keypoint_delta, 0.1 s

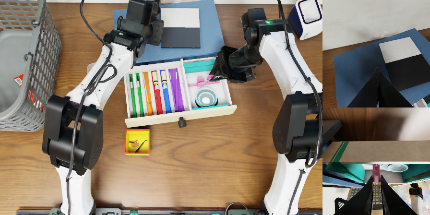R 157 780 375, -53 85 -4, 14 4 -99, 13. L -30 725 520, 20 67 72, 96 0 -27, 0. Camera 898, 0 94 33, 100 0 0

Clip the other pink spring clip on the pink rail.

R500508502503502485499500511 L500500500
